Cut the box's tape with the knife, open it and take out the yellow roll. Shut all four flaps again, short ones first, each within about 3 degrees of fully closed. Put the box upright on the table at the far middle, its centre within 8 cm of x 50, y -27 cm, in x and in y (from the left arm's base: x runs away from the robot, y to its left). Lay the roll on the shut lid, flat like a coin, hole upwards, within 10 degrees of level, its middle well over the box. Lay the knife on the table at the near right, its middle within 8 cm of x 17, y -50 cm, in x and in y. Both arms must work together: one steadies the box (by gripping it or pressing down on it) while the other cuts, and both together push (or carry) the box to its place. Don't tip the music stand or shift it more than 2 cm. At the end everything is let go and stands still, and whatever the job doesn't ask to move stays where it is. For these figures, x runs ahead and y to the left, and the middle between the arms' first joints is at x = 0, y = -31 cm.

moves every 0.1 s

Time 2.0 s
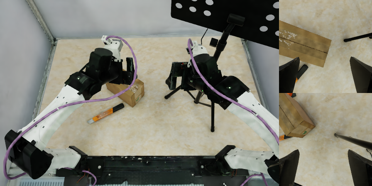C561 R530673363464559572593527525089 L480675372543556571590472467088

R487507499501493498463 L502499506501506504460
R473514498502486496463 L504498512501512508460
R471516498503485496473 L504497513502514509460
R463518498504481496500 L504491518504518510460
R460515499506480496500 L503487517506521509460
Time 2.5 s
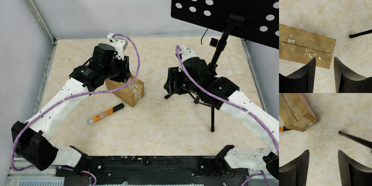C561 R523679361457562566590523537052 L480678376545562564588480458020

R465508501507482498500 L503485515506519507470
R461510500507480497500 L502490516506521508491
R459511499507479497500 L500495516506524508500
R464508500507482498500 L501493514505521507500
R460510498506480498500 L499496516506523506500
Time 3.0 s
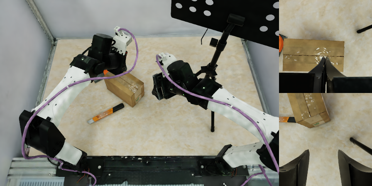C561 R511686360447563557581517556052 L479679383550566556580490440000

R459509497507478498500 L498498515506525506500
R464506498507481499500 L499496513506523504500
R460507497507479499500 L496499516506524503500
R457504497507478499500 L496501515506527502500
R461499499507481500500 L498498513506524501500
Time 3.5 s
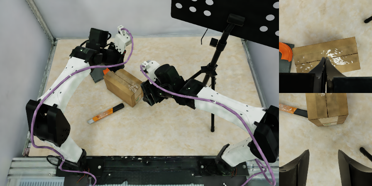C561 R499695357440566545567511573052 L475684389557568545564497423000

R456499498507479501500 L496501514506525500500
R454497498508478502500 L496504513506527499500
R459493500508481503500 L497500511506525498500
R455497498508479502500 L493504513506526497500
R454500496508477502500 L493506511505528495500
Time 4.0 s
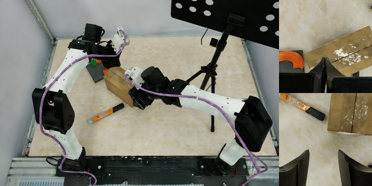C561 R487701355435569532550507586052 L471690395565569533545501410000

R458496498507480503500 L497502509505525494500
R456500496507478502500 L495505509503525492500
R455502496506477502500 L494507506502526490500
R459498497506480503500 L497501505502523489500
R458504494505478502500 L495504503501523486500
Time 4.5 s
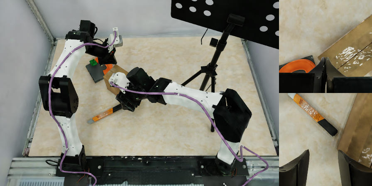C561 R474707354430569519529504596052 L465697402573566517522501402000

R458507492504477501500 L496504499499523483500
R461503494504479502500 L500498498499520483500
R460508492503478501500 L503495494498514486500
R462513490503476499500 L506490487498509489500
R464509491502478500500 L510482487499506491500
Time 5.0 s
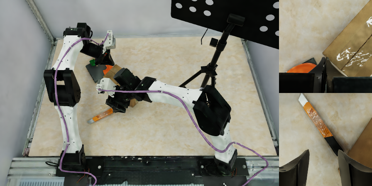C561 R460713353429570505507501600052 L462702404581559504506498400000

R463513490502477500500 L509480492501504492500
R467515488501478499500 L509481494501503493500
R467513490501478500500 L508483495500502493500
R476508490500483500500 L507484496500502493500
R482507488499485500500 L505488497500501495500
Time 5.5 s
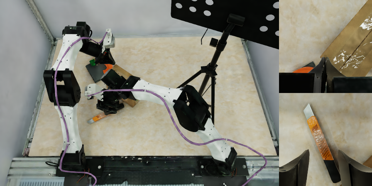C561 R449721353431572491487500599052 L464698403583555503503499400000

R485504489499487500500 L503494497500501497500
R482502491499487501500 L502500498
R483504491499488501500
R487505489499489501500
R489504489499490500500 L499502500
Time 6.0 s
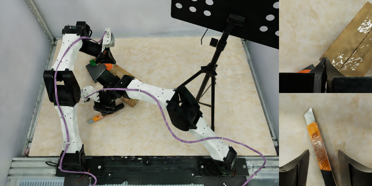C561 R445724352433573484478500597052 L464697403585553502503499400000

R489502489499491501500 L499502500
R487499491499491502500 L499502500
R488500490498491501500 L499502500
R490499490498492501500 L499502500
R493499490498494501500 L499502500
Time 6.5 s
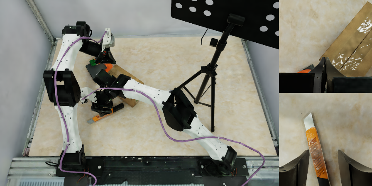C561 R442726353434573481472500596052 L464697403585553502503499400000

R497498489498495501500 L499502500
R497496490499495501500
R496496490499496501500
R496496490499496502500
R496495492499497502500
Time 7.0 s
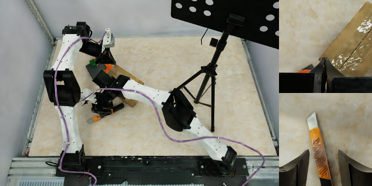C561 R442726351435573478470501595052 L464697402585553501503499400000

R496495495499497502500
R498496499
R499497501
hold
R501503502
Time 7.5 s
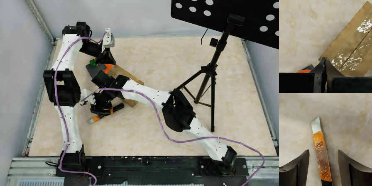C561 R441724349434571476467501594052 L464697402585553501503499400000

R501503502
R501503502
R501502502
R501501502
hold
R501499502
R500499502
R500499502
R501506500
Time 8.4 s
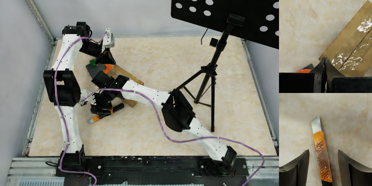C561 R441725349434571476467502594052 L464697402585553501503499400000

R501513499
R502519498
R503522497500499500500
R501518498
R499510499
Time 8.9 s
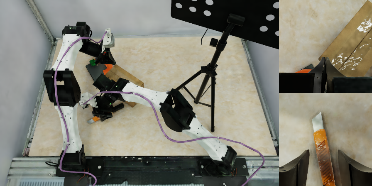C561 R442731348435572475467503594052 L464697402585553501503499400000

R498508500
R500510499
R501513498
R502514497
R501512497
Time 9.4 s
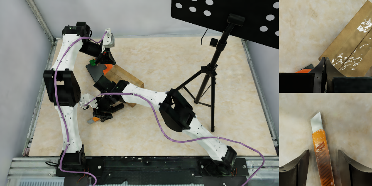C561 R441733349434572476467502594052 L464697402585553501503499400000

R501509498500499501460
R503509497500499499460
R505509496499499498460
R505509496499499498478
R505509496499499498478
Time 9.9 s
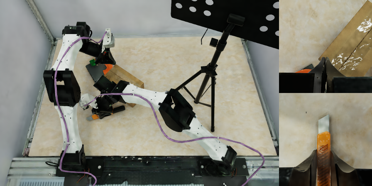C561 R440733349433570476466500594023 L464697402585553501503499400000

R505509496499499498478
R505509496
R505509496
R505509496
R505509496499500497490
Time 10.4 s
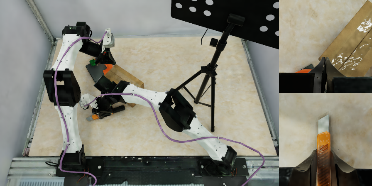C561 R440733349433570476466500594023 L464697402585553501503499400000

R505509496499500497490
R505509496499500497490
R505509497499500497490
R505508497499500497490
R505508497499500496490
R505508497499500496490
R505508497499500496490
R505508497499500497490
R505508497499501497490
R505508497499501497490
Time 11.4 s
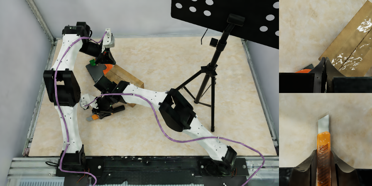C561 R440733349432570476465499594023 L464697402584553501503499400000

R505508497499501497490
R505508497499501496490
R505508497499501496490
R505507497499501497490
R508495496500501496490 L500508497
R511482495502501495490 L501517493
R523475492508503493490 L501520494
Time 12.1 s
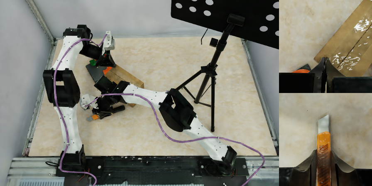C561 R441733348433571476465499594023 L464701400584554500503495400000

R534467489513504491490 L501515501
R533464490515504492490 L500507507504500500500
R528455498519504494490 L500510507503500500500
R522446508524504497490 L500515505
R515447513522504500490 L500515504
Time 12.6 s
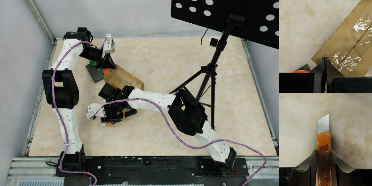C561 R458731341449585486466495594023 L464703400585553501503499400000

R515438517524504501490 L500515504
R511432522526504501490 L499515504
R513427526529504499490 L499515503
R514423528530503498490 L499515503
R506432525524502502490 L499515503
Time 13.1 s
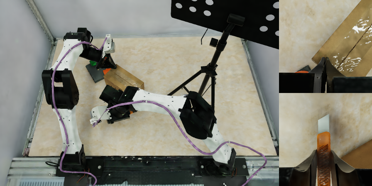C561 R469723344463593507464479591023 L465702400585552502503500400000

R504430530525502502490 L498515503
R502427534526503502490 L498515502
R496430530523502505490 L498515501498500502500
R497427532524502504490 L498515501497500502500
R500428534525502502490 L497515501497500503500
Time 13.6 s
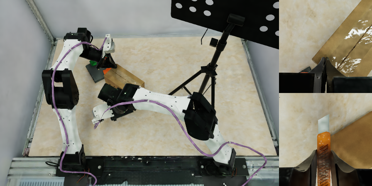C561 R474715351474594523460468586023 L465702401586551503502501400000

R497433530522502504490 L496515500497500503500
R498435533524502502490 L497515500497500503500
R501440534525502498490 L496515500497500503500
R503440538527502495490 L497515500497500503500
R503443541529502494490 L497515500497500503500
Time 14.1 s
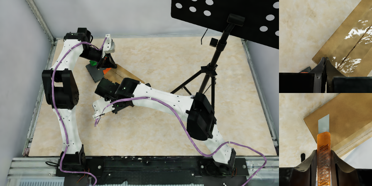C561 R477703360484589542455455577023 L465702401586551503502501400000

R505451541529502491490 L497515500497500503500
R506456538528503491490 L497515500497500503500
R502458532524503495490 L497515500497500503500
R501459529523503497490 L497515500497500503500
R501460529522503498490 L496515499496500503500
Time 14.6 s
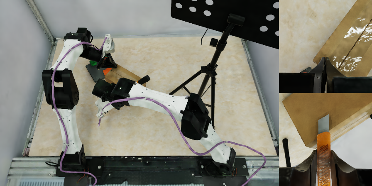C561 R481700367498581558444451567023 L465702401586550503502501400000

R501461529522503499490 L496515499496500504500
R499463526520504501490 L496514499496500504500
R499465525521504502490 L496514498497500504500
R499467525521505503490 L495514498497500505500
R500468526522505503490 L495513499497500505500
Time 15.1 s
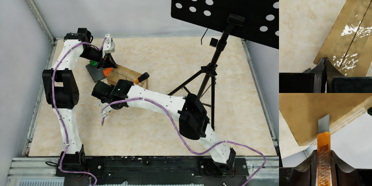C561 R482699371504575566438450560023 L466702401587549503502501400000

R501469526523505502490 L495513498497500505500
R500470524521505503490 L495513498497500505500
R499468521519505505490 L494513499497500505500
R498467519516505507490 L494513498497500505500
R498466517515505508490 L494513498497500505500
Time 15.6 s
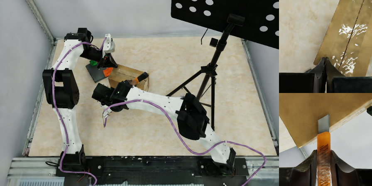C561 R482699373507570571434450556023 L466702402587548503502502400000

R498467517515506509490 L495513497497500505500
R498467517515506509490 L495513497497500505500
R498468516514506509490 L494513497497500505500
R498471514512505508490 L494513497497500506500
R499474511510504507490 L494513497496499506500
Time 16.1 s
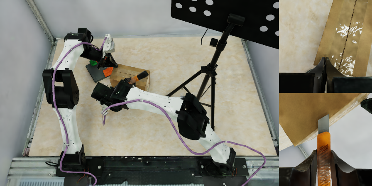C561 R482696375507564577437444553023 L466702402588548503502503400000

R499479509507503506490 L494513496496499506500
R501485506504502505490 L493513496496499506500
R500495499 L494513496496499506500
R498500493497498501490 L494512496496499506500
R498501492496497500490 L494513496496499506500
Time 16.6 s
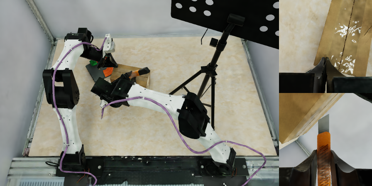C561 R482691379508558581442436551023 L466702402588548503502503400000

R499501493496498500490 L493513496496499505500
R499502493496498500490 L493513497496499506500
R498503494496498500490 L493513496496499506500
R497504495497498500490 L494512496496499506500
R497503496 L494512496496499505500
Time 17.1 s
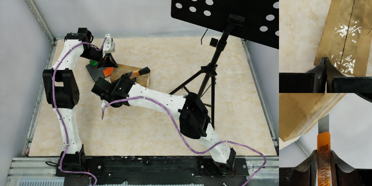C561 R483691378507560580441438552023 L466702402588548503502503400000

R498502497 L494512496496499505500
R499501498 L494513496496499505500
L494513496496499506500
L495512496496499505500
L494512496496499505500
R505501508501492500490 L494512496496499505500
R510501515502484500490 L494513496496499506500
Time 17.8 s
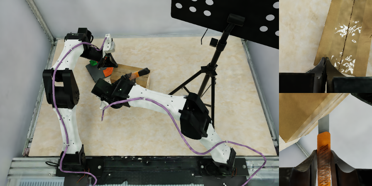C561 R483692377504561579439439551023 L466702402587548503502503400000

R513501522502477500490 L495512496496500505500
R507495530504476503490 L494512496496499505500
R498493531505480504490 L494512496496499505500
R492499526505481503490 L495512496496499505500
R490505520504482501490 L495513496496500505500
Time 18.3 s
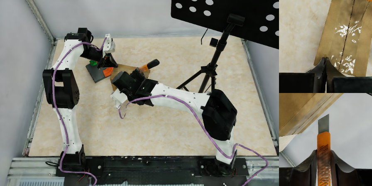C561 R489690383487560579431437536023 L466702402587548503502503400000

R493508516503483500490 L495512496496499505500
R495505515503485500490 L494512496496499505500
R497500515503489501490 L494512496496499505500
R497501514503492501490 L494512496496499505500
R497505512503494501490 L495512496496499505500
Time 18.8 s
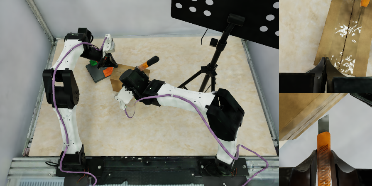C561 R489691386476559577427437526023 L466702402587548503502503400000

R499510511502496500490 L495512496496500505500
R501511510501497500490 L495512496496499505500
R500508509 L494512496496499505500
R499506508 L494513496496499505500
R499506507 L494512496496499505500
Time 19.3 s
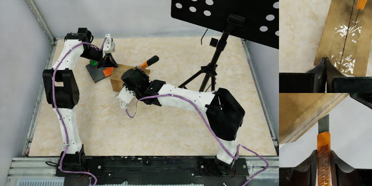C561 R489693387474559577427436524023 L466702402587548503502503400000

R500506507 L495512496496500505500
R500506507 L495512496496500505500
R500506506 L495512496496500505500
R500505504 L495512496496499505500
R499505502 L495512496496499505500
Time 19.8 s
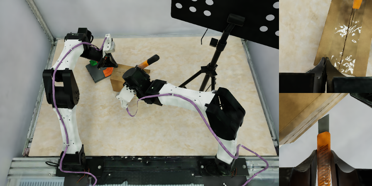C561 R489693388473558577427435523023 L466703402587548503502503400000

R498505500 L495512496496499505500
R499505500 L494512496496499505500
R499505500 L494512496496499505500
R500505500 L494512496496499505500
R500505500 L495512496496500505500
R500505500 L495513496496500505500
R500505500 L495512496496499505500
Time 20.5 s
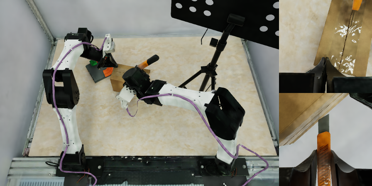C561 R489693388473558577427436522023 L466703402587548503502503400000

R500503500 L495512496496499505500
L494512496496499505500
L494512496496499505500
L494512496496499505500
R501501501 L495512496496500505500
R501502502 L495513496496500505500
R501501502 L495512496496499505500
R501502502 L495512496496499505500
R500501501 L495512496496499505500
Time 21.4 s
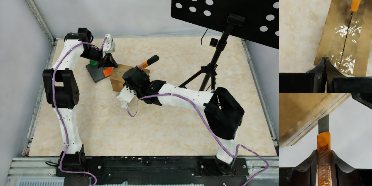C561 R489694389473558577427436523023 L466703402587548503502503400000

L494513496496499505500
L494512496496499505500
L494512496496499505500
L495512496496500505500
L495513496496500505500
L495512496496499505500
L494512496496499505500
L494512496496499505500
L495512496496499505500
L495512496496500505500
L495513496496500505500
R500500501 L494512496496499505500
R501502501 L495512496496499505500
R501503501 L495512496496499505500
R500506500 L495512496496499505500
R500509499 L494512496496499505500
R500508499 L494512496496499505500
R500506499 L494512496496499505500
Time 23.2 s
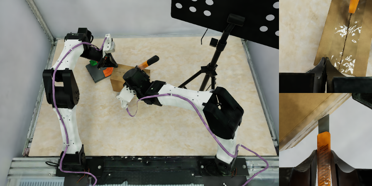C561 R489695389473557577428435522023 L466703402587548503502503400000

R500506499 L495513496496500505500
R501506499 L495512496496500505500
R501506498 L495512496496499505500
R501506498 L494512496496499505500
R501506498 L494512496496499505500
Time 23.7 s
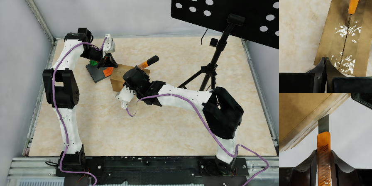C561 R489695390472556578428434522023 L466703402587548503502503400000

R501506498 L494512496496499505500
R502505498 L495512496496499505500
R502505498 L495512496496500505500
R501505498 L495512496496500505500
R501505498 L494512496496499505500
R501505498 L495512496496499505500
R502504498 L495512496496499505500
R502504497 L495512496496500505500
R502504497 L494512496496499505500
R502503496 L494512496496499505500
R502503497 L494512496496499505500
R503503497 L495512496496499505500
R503503498 L495512496496499505500
R503503498 L495512496496500505500
R503503497 L494512496496499505500
R503503498 L494512496496499505500
R503503498 L495512496496499505500
R503503498 L495512496496500505500
R503503498 L495512496496500505500
R503503498 L494512496496499505500
R503502498 L495512496496499505500
R502502498 L495512496496499505500
R502502498 L495512496496500505500
R502502499 L494512496496499505500
R502502499 L494512496496499505500
R502502499 L495512496496499505500
R501502499 L495512496496499505500
R501502499 L495512496496499505500
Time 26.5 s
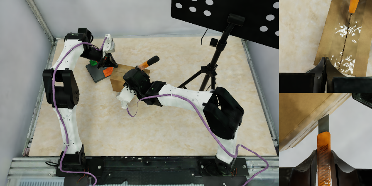C561 R489695389473557578428435522023 L466703402587548503502503400000

R501502499 L494512496496499505500
R501502499 L494512496496500505500
R501502500 L494512496496500505500
L495512496496499505500
L495512496496500505500
L495512496496499505500
L494512496496499505500
R500501499 L494512496496499505500
R499501498 L495512496496499505500
R499501498 L495512496496500505500
R500501498 L495512496496500505500
L494512496496499505500
R499501498 L494512496496499505500
L495512496496499505500
L495513496496499505500
